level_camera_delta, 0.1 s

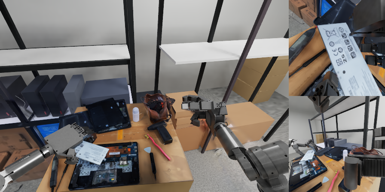R 178 382 450, -96 -1 29, -22 -64 -73, 124, tips -61 -28 152, -102 -168 146, -78 -190 142, -6 -90 64. L -298 577 377, -6 100 0, 16 1 99, 74, tips -57 71 136, -79 166 130, -47 172 130, -11 105 33. Base. Camera 646, 0 58 81, 100 0 0

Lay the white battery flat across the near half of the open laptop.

R500500500500500500501t500500500i500500500m500499500r500500500 L504499497500497501493t500499501r500500500 B500500500
